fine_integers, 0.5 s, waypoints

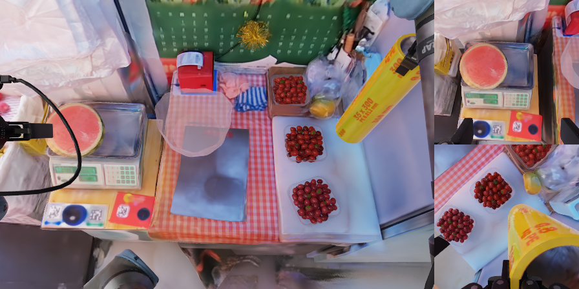R 525 -424 455, 0 0 -100, 77 -64 0, 10. L 373 372 426, 48 0 -88, 2 -100 1, 88. Camera 76 -8 979, 44 -1 -90, 0 -100 1
52488,-42383,45462,28437,13288,-15,978,37341,37172,42581,30409,398,7817,8759

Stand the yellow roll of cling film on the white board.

52439,-42389,41900,28428,13306,-16,2,37341,37172,42584,30409,398,7817,8760
